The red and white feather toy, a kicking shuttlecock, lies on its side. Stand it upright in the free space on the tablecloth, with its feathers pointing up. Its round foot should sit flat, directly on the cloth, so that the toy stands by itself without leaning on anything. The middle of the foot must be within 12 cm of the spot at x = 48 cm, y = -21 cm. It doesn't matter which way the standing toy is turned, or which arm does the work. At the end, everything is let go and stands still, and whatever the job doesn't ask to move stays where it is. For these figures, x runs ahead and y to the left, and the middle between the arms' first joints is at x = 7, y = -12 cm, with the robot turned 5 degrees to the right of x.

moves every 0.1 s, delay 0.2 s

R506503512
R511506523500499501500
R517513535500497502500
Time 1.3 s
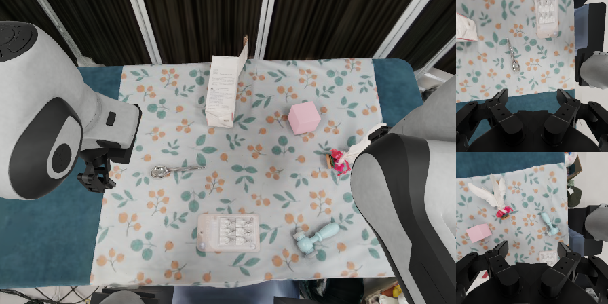C569 R569641287501600499490499401085e557555171 L446643297501600496489496401085e432555182

R521522542500496503500
R522526542499496504500
R522532541498495504500
R521535540498495504500
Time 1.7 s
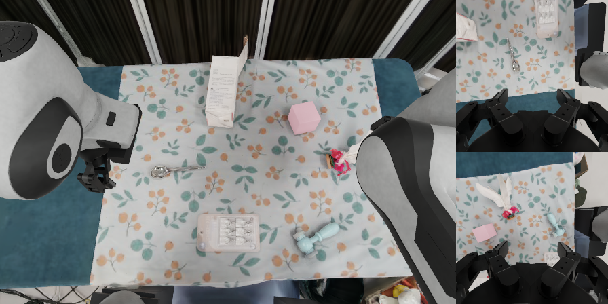C569 R572643294499600501492501400085e558552178 L446643297501600496489496401085e432555182

R518534538499495505500
R515537537499494505500
R514540536500494506500
R512539533500494506500
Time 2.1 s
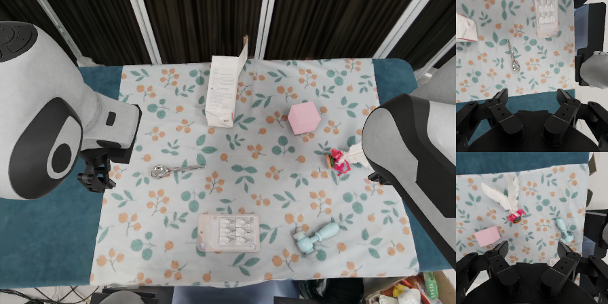C569 R578652304496600500496500400085e561548193 L446643297501600496489496401085e432555182

R511542532500494506500
R510544531500494505500
R508543529500495505500
R507546527500495504500
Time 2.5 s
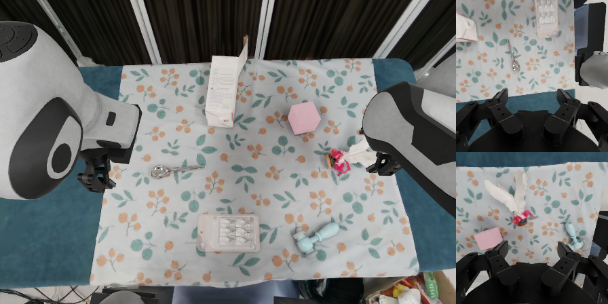C569 R582662311491600500501500400085e563547207 L446643297501600496489496401085e432555182

R506547525500495504500
R505546523500496503500
R504535518500497502500
R502531514
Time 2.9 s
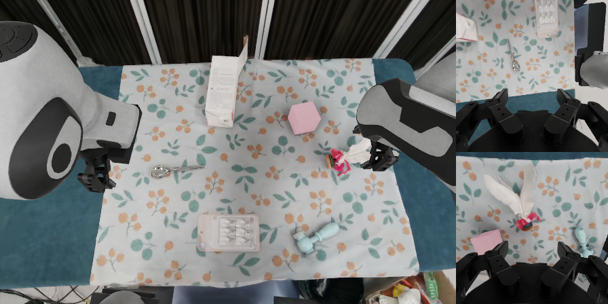C569 R583672316487599499505500400085e565548219 L446643297501600496489496401085e432555182

R500527512
R499524510501499501500
R499522508
R499520508
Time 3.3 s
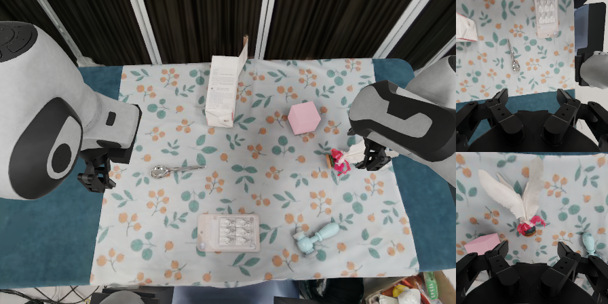C569 R584682320486599498507499400085e566551229 L446643297501600496489496401085e432555182

R499517507
R499516507501499501500
R498515507
R498515507
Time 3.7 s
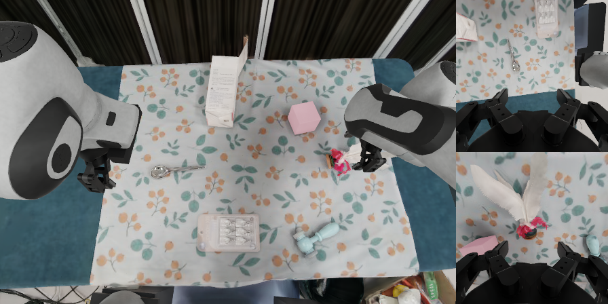C569 R584687320485599497508498400085e566552233 L446643297501600496489496401085e432555182

R498514507
R498511507
R498509506
R498507506
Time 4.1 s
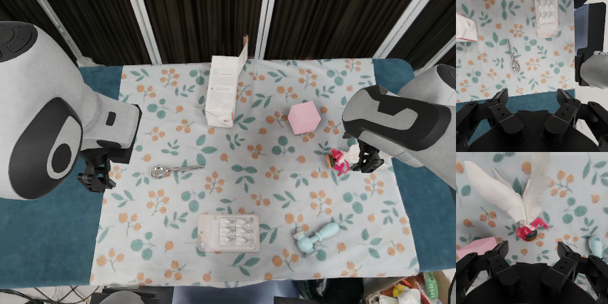C569 R584690321485599497508498400085e566553235 L446643297501600496489496401085e432555182

R498506505
R498505505
R498505505
R498505504
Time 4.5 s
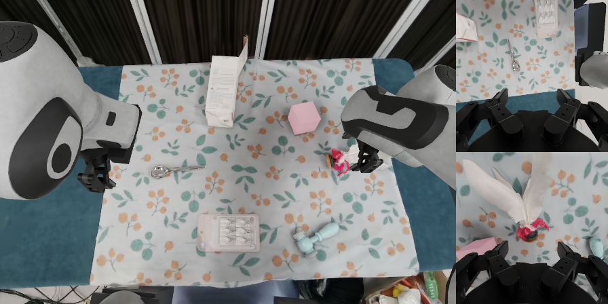C569 R584690321485599497508498400085e566553236 L446643297501600496489496401085e432555182

R499504503
R500502502
hold
hold
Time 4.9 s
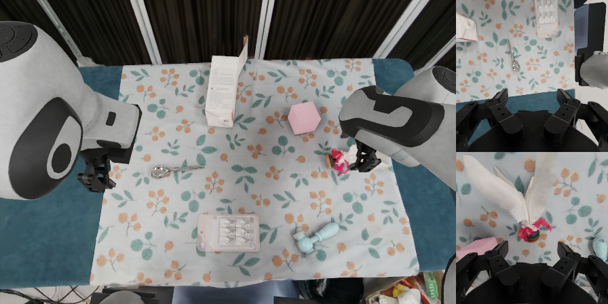C569 R584691322484599498508499400085e566554237 L446643297501600496489496401085e432555182

hold
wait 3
R499510501
R498522502
R496533502
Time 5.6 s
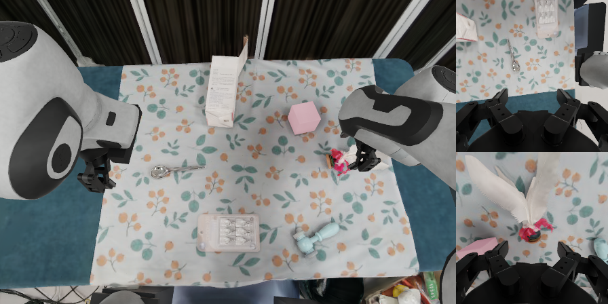C569 R584692322484599498508500400085e566554238 L446643297501600496489496401085e432555182

R495538502
R495538501
R497527501
R499521502
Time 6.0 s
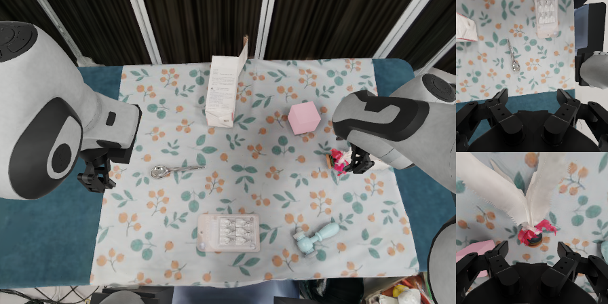C569 R582699323484599499508500400085e566556243 L446643297501600496489496401085e432555182

R499516503
R499514503
R499512503
R500511502
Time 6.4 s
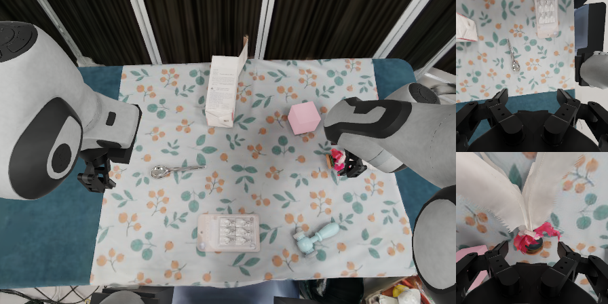C569 R581706322484599498508499400085e566559248 L446643297501600496489496401085e432555182

R500511502
R500511502
R500511502
R500510502
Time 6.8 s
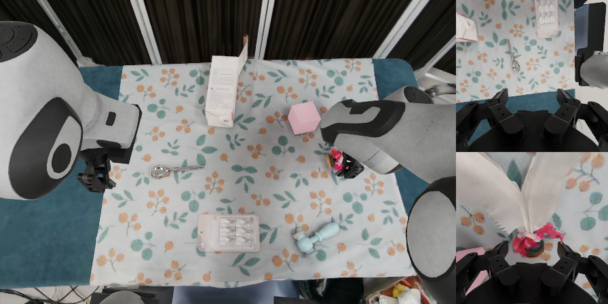C569 R581708323485599498508499400085e566561250 L446643297501600496489496401085e432555182

R501508502
R501505502
R501503502
R501502502
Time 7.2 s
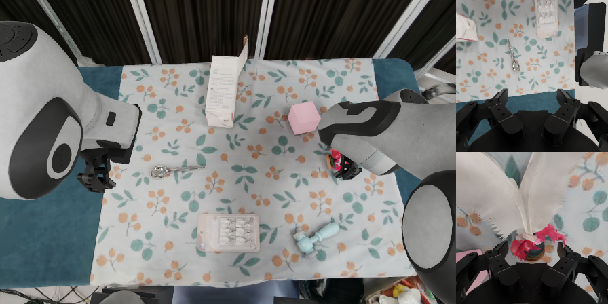C569 R581711322485599498508499400085e566562252 L446643297501600496489496401085e432555182

R501501502501500501460
R501501502501500501460
R501501501500500500460
R501501501500500500460
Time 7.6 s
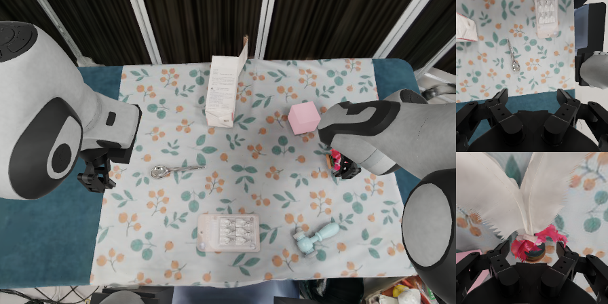C569 R581711323484599498508499400081e566562252 L446643297501600496489496401085e432555182

R500501500500500500460
R500501500500500500460
R500500500500500500460
R500500500500500500460
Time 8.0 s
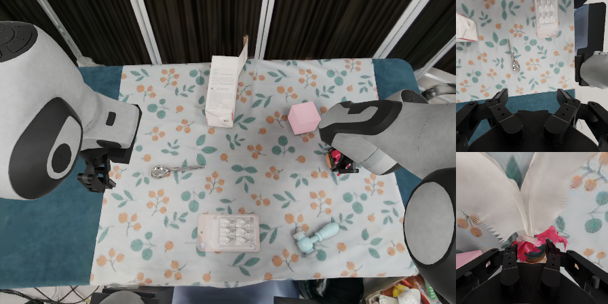C569 R581711323484599498508500400042e567562252 L446643297501600496489496401085e432555182

R500500500500500500460
R500500500500500500460
hold
hold
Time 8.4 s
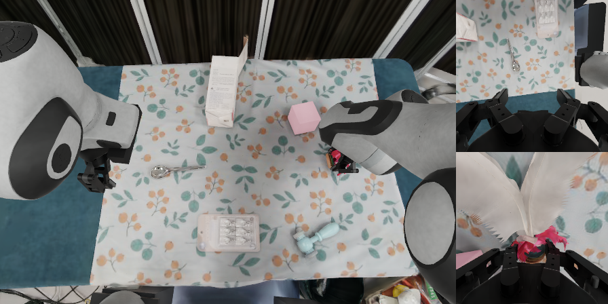C569 R581711323484599499508500400040e566562252 L446643297501600496489496401085e432555182

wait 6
R494488499500498498490
R489476498500497495490
R477468497501493488490
R467462494502491482490
R460464490504490479490
R457469486505489477490
R461476484506489477490
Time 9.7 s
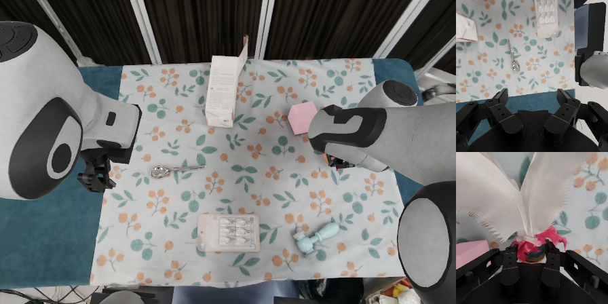C569 R576706325496600498517499401040e562560249 L446643297501600496489496401085e432555182

R466481484507489477490
R470485485508490478490
R472487487509490479490
R473488488510490479490
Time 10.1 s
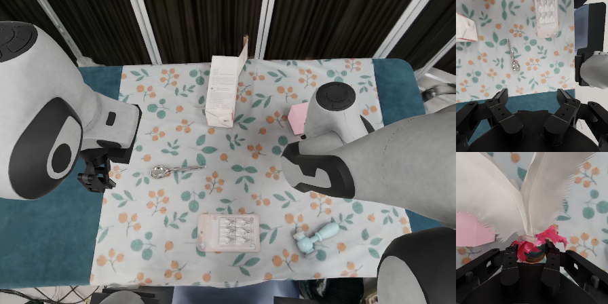C569 R564700324520598505531498405040e555556242 L446643297501600496489496401085e432555182

R475488489510490479490
R477488490511490478490
R478487491512490477490
R478488493514490477490
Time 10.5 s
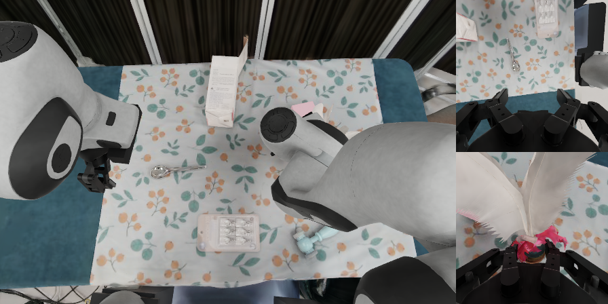C569 R553699322538591518545499411040e549555239 L446643297501600496489496401085e432555182

R477489495515490478490
R475492496516490478490
R473494497517490478490
R470498499518489479490
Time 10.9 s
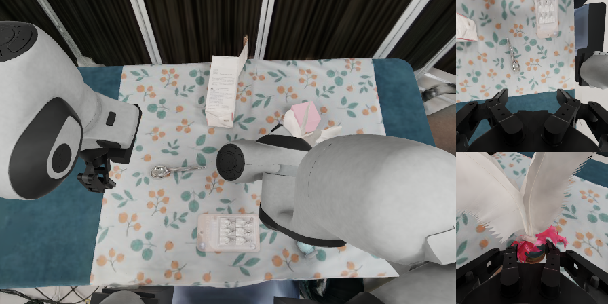C569 R544697320552578534556498417040e543556237 L446643297501600496489496401085e432555182

R466499501520488479490
R463505504518490483490
R462509506516492486490
R465510508514495490490
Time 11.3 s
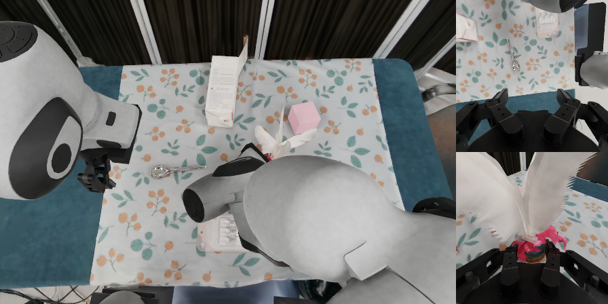C569 R534698316560562551566497425040e533559237 L446643297501600496489496401085e432555182

R474512511512497493490
R483513511509499495490
R490512511508500497490
R494508511507501498490
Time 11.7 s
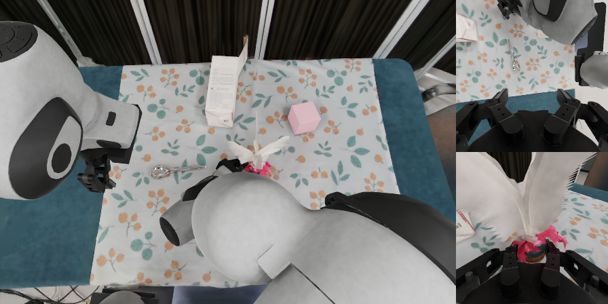C569 R523703315561553559571497429040e522564239 L446643297501600496489496401085e432555182

R497504510507502498490
R498501509507501498490
R500500508507501499490
R500500507507501499490
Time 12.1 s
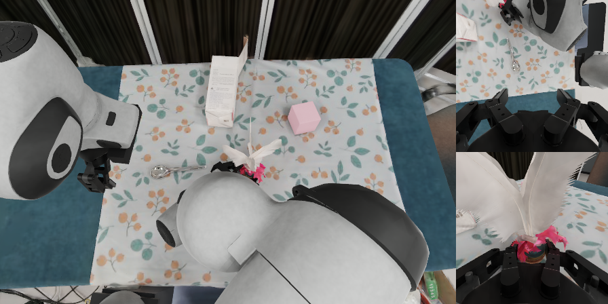C569 R520710316561551560571496430040e517570242 L446643297501600496489496401085e432555182

R501496507506501499490
R501497508506501499490
R501499508506501499490
R501500508506501499490
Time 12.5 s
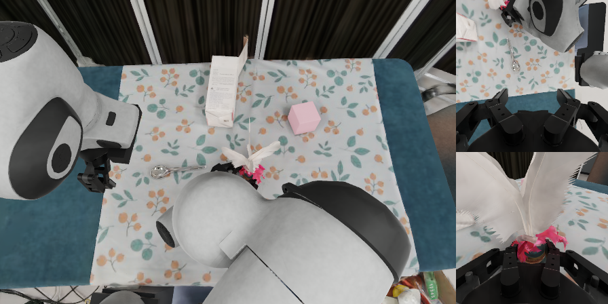C569 R520712316562551560571497430040e515572243 L446643297501600496489496401085e432555182

R501500508506501499490
R501500508505501499490
R501500508505501500490
R501499508505501500490
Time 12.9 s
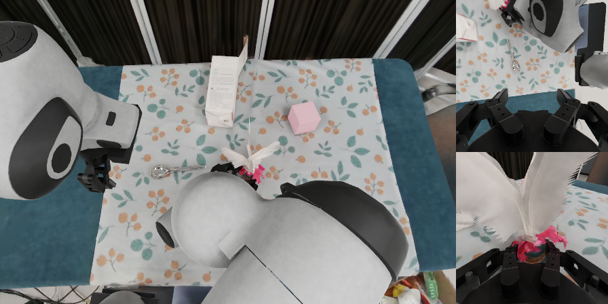C569 R520712316562550560571497430040e515572243 L446643297501600496489496401085e432555182

R501499508505501500490
R501499508505501500490
R501499508505501500490
R501499508505501500490
R500499504502500500540
R500499500500500500540
R500499500500500500540
R501497501501500500537
